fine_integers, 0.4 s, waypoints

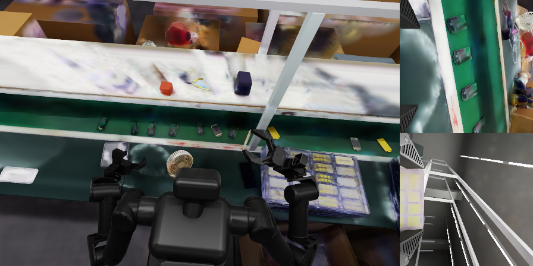R 307 -194 478, 30 89 35, 92 -36 12, 93. L 376 350 114, 79 -20 -58, -25 -97 -1, 108. Camera -181 -17 1269, 54 2 -84, 7 -100 3
30694,-19437,47792,-11016,-8994,-17336,9298,37594,35000,11418,26772,-3543,13812,10780

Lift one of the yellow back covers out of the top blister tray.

28616,-18641,51425,-9528,-8600,-17533,8322,37594,35000,11418,26772,-3543,13812,10780
